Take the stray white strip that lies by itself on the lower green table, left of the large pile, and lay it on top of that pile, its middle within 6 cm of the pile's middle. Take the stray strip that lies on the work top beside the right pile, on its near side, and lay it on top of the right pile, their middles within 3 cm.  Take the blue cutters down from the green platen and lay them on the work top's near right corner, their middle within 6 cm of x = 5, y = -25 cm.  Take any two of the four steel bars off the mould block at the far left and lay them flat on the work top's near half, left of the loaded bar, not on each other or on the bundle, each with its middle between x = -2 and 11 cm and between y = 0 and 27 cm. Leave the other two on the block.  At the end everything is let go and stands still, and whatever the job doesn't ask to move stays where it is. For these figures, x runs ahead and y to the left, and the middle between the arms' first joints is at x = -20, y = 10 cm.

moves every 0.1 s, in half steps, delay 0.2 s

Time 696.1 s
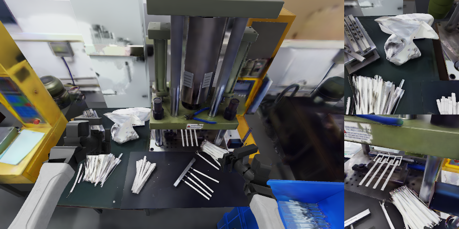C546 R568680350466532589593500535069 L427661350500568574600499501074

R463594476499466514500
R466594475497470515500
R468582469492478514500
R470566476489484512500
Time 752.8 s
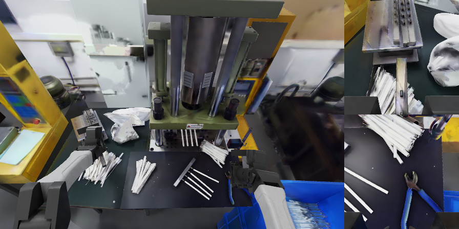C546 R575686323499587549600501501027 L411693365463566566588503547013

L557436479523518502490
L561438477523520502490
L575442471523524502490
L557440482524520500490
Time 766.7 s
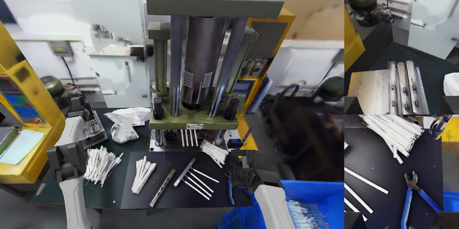C546 R575686323499587549600501501027 L376692421464559572588497547033

L447504494501484508500
L462490497504488508500
L480480503505492506500
L496482505505498504500
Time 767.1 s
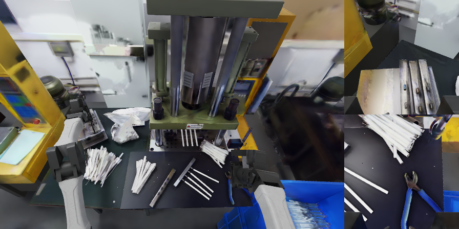C546 R575686323499587549600501501027 L370695419457559569585500553033

L503484507
L505486506
L505486506
L505488504
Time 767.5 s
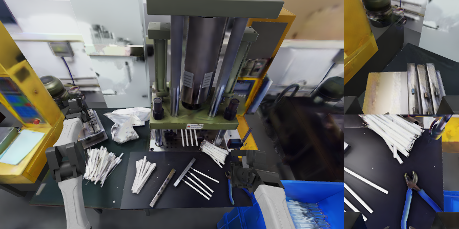C546 R575686323499587549600501501027 L368695419455557568584501554033

L503488502
L502492501
L502492501
L502492501
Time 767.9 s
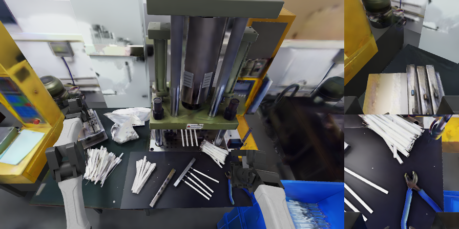C546 R575686323499587549600501501027 L368694420455557569584501554033

L502494501
L502494501
L502494501
L503494500
L502494501
L502494501
L500494500
L500494500
L495478514505500504525
L488462526511500505525
L490488520506500505512
L495546504494500501500
L501594488484500495500
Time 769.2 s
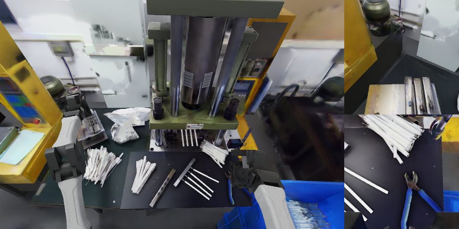C546 R575686323499587549600501501027 L367682424454548574584498554058

L502604487481500496500
L505608484479500495500
L503600485481500496500
L503598485481500496500
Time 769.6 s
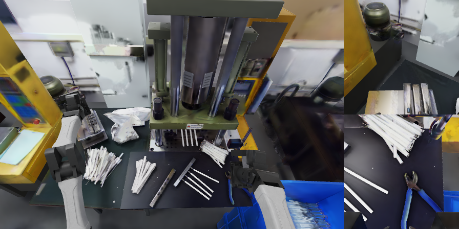C546 R575686323499587549600501501027 L367685423454549574584498554058

L502598484481500496500
L503598485481500496500
L503600482481500496500
L502596484481500496500
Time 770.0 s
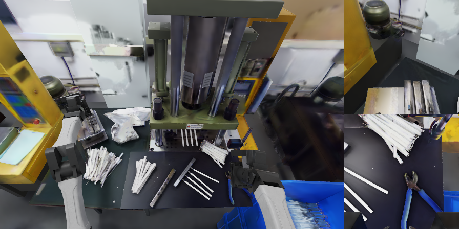C546 R575686323499587549600501501027 L367688423454550573584498554058

L502592484481500496500
L503584485484500495500
L503582485484500495500
L503582485484500495500
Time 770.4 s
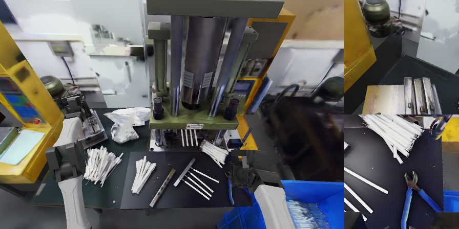C546 R575686323499587549600501501027 L367689423454550573584499554058

L504570488485500497500
L501548491490500497500
L499520494
L499518494
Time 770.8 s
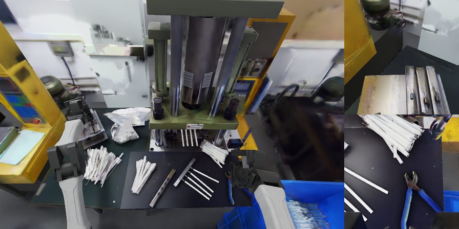C546 R575686323499587549600501501027 L368697422455555570584500554058

L501518496
L502500497
L502484497
L501484498
L498484503
L495484506
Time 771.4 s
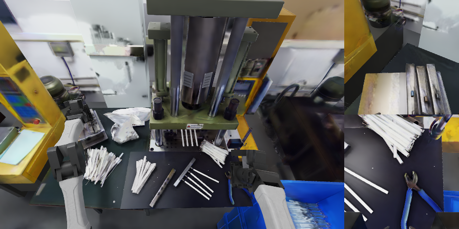C546 R575686323499587549600501501027 L368697420455558568584501554057

L495484506
L497484508
L497484508
L497484508
L498484506
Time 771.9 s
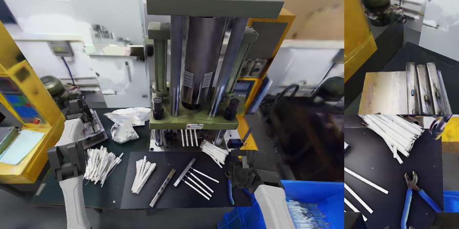C546 R575686323499587549600501501027 L368697421455558568584501554057

L498486503
L499488502
L500492500
L500492500
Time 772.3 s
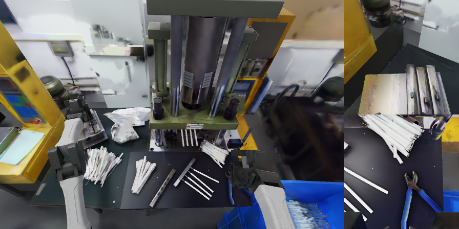C546 R575686323499587549600501501027 L368697421455557569584501554057

L500492500
L500492500
L500492500
L498492499
L498492499
L500492500
L500494500
L500494500
L498494499
L500494500
L500494500
L500494500
L498494499
L498496499502500501494
L500500500502500501494
L502508497
L502516494
L499514494
